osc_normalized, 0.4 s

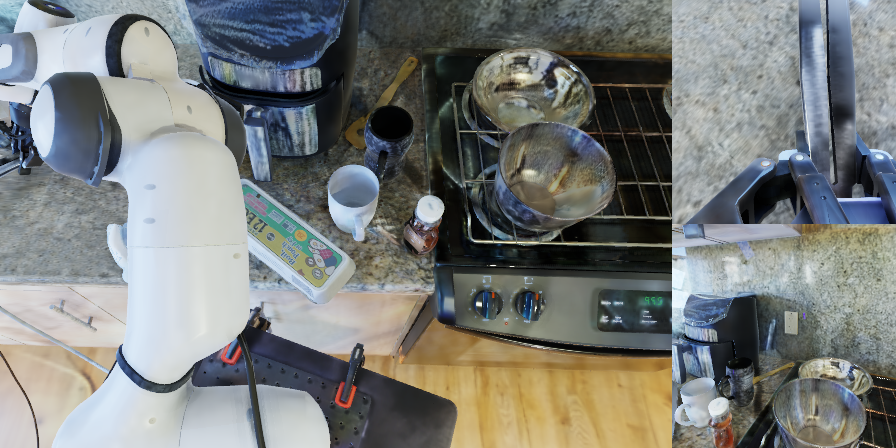R 335 648 0, -51 35 -78, 54 84 2, 32. Camera 32 -130 798, 43 14 -89, 32 -95 0

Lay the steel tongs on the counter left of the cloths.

[-0.002, -0.001, 0.003, -0.001, 0.001, -0.005, -0.19]
